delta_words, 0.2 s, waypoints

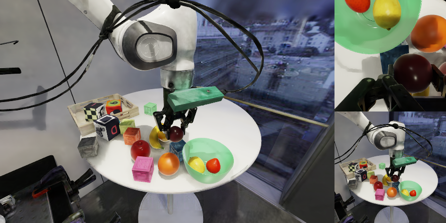R 25 287 366, 0 100 0, -91 0 -41, 53. Camera 399, 0 48 88, 100 1 0

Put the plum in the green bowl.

R left 6 up 5 near 2 tipaway 0 close 40
